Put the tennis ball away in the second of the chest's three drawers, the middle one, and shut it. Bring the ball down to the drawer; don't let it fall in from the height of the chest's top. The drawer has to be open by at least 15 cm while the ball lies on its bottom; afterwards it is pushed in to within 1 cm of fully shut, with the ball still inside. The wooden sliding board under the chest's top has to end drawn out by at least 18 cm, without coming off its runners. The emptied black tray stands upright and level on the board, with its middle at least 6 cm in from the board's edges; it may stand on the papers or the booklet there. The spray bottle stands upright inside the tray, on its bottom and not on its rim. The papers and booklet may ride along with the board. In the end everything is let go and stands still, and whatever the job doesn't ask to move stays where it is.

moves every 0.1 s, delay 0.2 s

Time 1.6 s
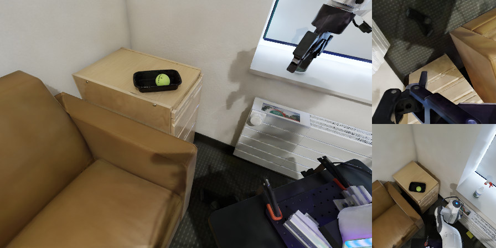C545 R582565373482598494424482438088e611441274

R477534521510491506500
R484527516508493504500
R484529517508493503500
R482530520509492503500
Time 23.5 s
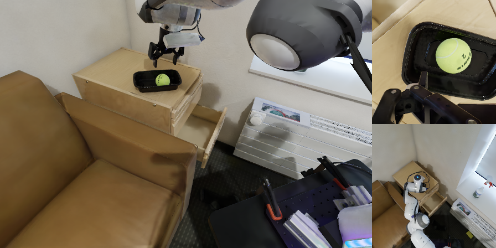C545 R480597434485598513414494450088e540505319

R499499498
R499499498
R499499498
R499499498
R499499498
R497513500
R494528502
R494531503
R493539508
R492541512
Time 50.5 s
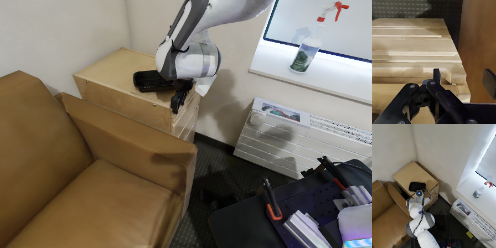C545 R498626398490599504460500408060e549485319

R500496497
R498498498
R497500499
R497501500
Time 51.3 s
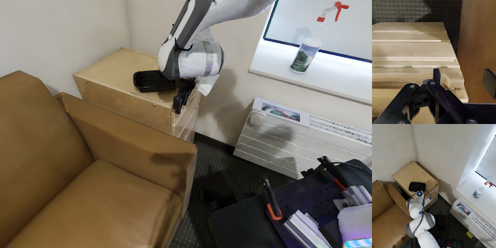C545 R500625396491600504460500408060e549483318

R500502502
R500502502
R500502502
R500502502
R500502501
R494509504
R489517506
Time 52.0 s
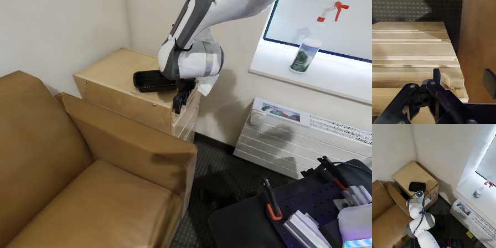C545 R500625397491600504460500408060e549483318

R484522508
R480526512
R482522512
R485517512
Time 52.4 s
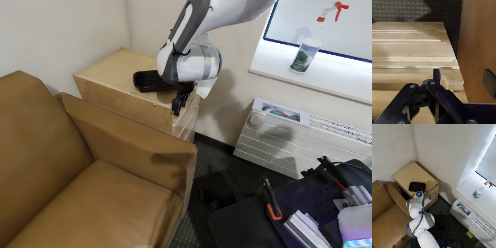C545 R498628396491600504460500408060e548486319

R489510511500501501460
R492504509500501501460
R493501508499501501460
R494500507499501501460
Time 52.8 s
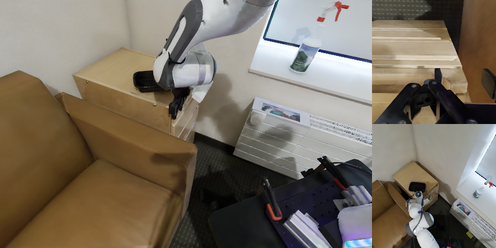C545 R496633398492600504460501408052e546491320

R495501506499501501461
R495501503499501500471
R495502502499500500473
R495502502499500500473
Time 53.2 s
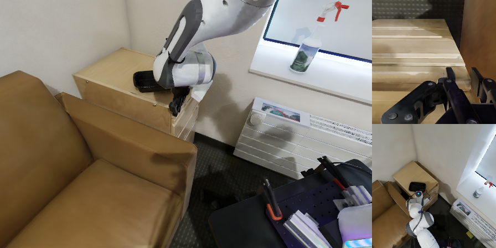C545 R495633399491600505460501408027e546491320

R495502502500500500473
R495502502
R495502502
R495501503
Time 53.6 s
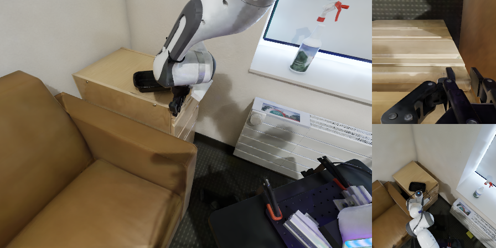C545 R495633399491600504460500408028e547492321

R495501503
R504503499
R512504495
R526504489
R539504482
R548504478
R560504473
R567504469
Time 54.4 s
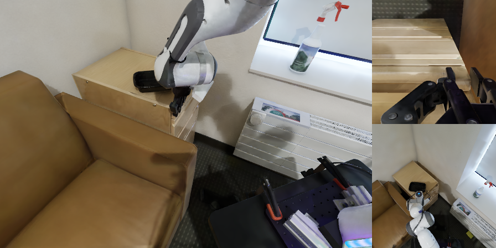C545 R496633399490599504460500409027e547491321

R567504469
R570504468
R572504467
R569504468
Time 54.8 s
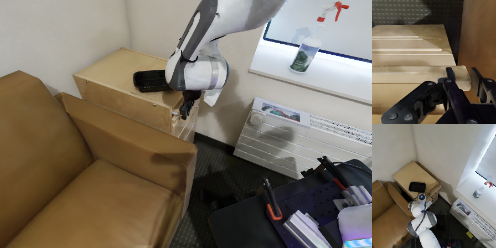C545 R507633394489599505459500409028e552485322

R571504467
R572504467
R569504468
R570504467
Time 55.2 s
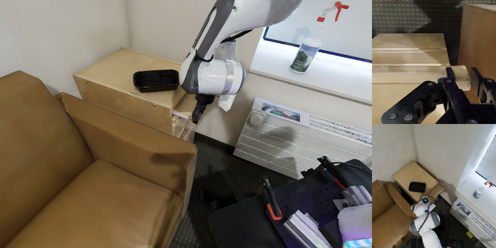C545 R517633389489599505459500409028e556480323

R572504467499500497490
R569504468499500497490
R568503468499500497490
R567502469499499497490
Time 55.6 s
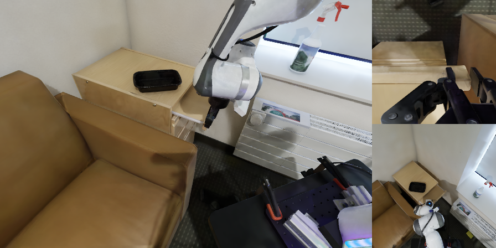C545 R531633383488599505459499409028e564475325

R558501472499499496514
R550501476500499496512
R540496481500499496526e516488497
R528490484501499497519
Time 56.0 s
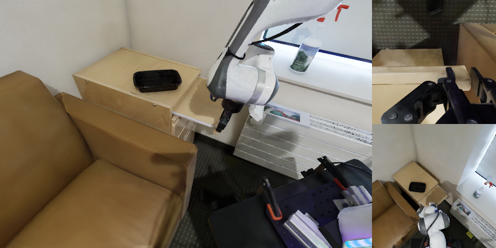C545 R542633378488599504459498409031e572472328

R511470489501498498511
R499451493
R490432495
R485419495
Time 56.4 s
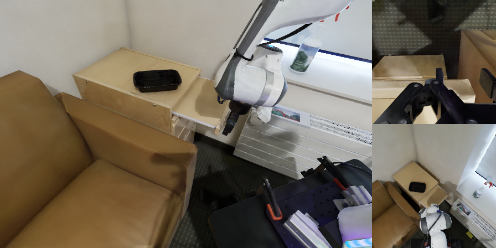C545 R548633378489599504458499409053e574471327

R492435489
R501457483
R512480479
R518494480498500498500
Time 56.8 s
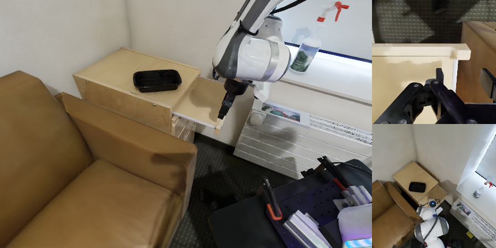C545 R540614383489599506459501409053e573461316

R517499482498500497500
R512498485
R505496489
R500495494
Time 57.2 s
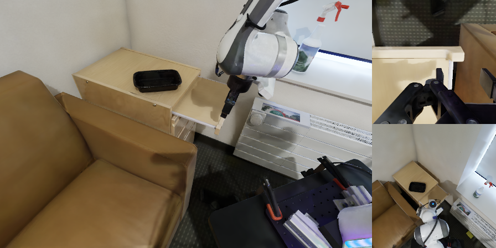C545 R543612380491599505459500409053e574458312

R499496498
R499498501
R500500502
R500501502
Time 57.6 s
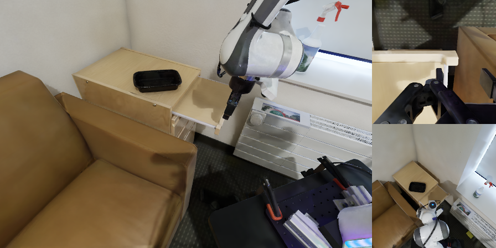C545 R543611377491600504459500409053e575457310

R500502502
R500502502
R499502502
R499502502
R499502502
R499502502
R499502502
R492497514500504502500
R484492526500509503500
R477488537500513505500
R474487543500515505500
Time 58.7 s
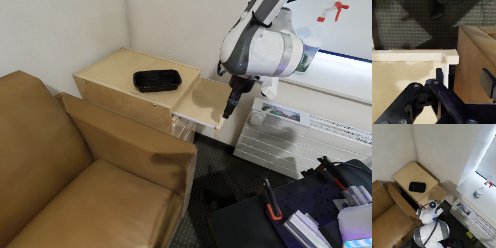C545 R543610378491599504458500409053e575456310

R472488544499516505500
R472489544499516505500
R471492544499516505500
R469493544499516505500
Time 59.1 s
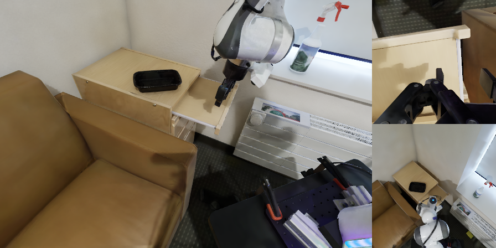C545 R537605387487599506447498415053e574457311

R468495544499516506500
R467497545500517506500
R467498545500517506500
R467499545499517506500
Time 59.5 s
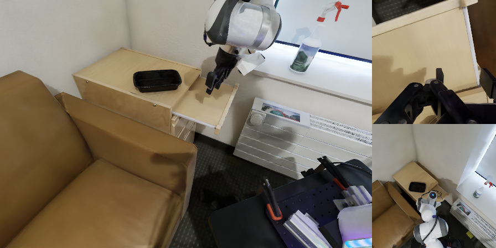C545 R529601401483598508433494426053e572461314

R466501546499517507496
R465502547499517507500
R465503547500517507500
R465504548500517507500
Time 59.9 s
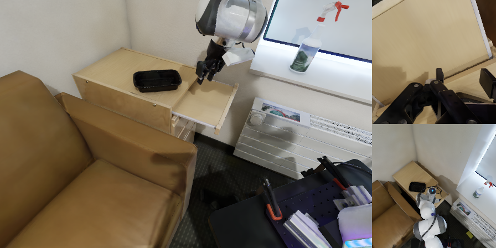C545 R521599413480597511422490438051e568466319

R464504548499517507500
R465504545499516506500
R471504536499512505500
R474505531500510505496
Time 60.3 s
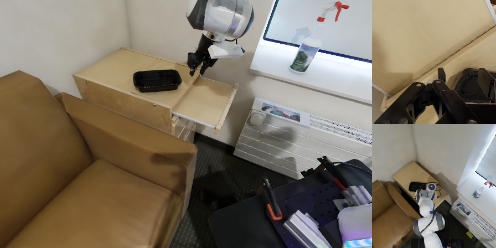C545 R513598425477596514413486453049e564473323

R476505527500509505500
R478504524500509505500
R480503521500508504500
R482503518500506504500
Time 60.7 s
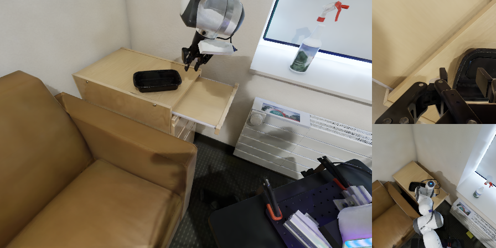C545 R508598433476596516409483462044e561479326

R483503515500505504500
R484503513499504504500
R486503512499504503500
R486503512499504503500
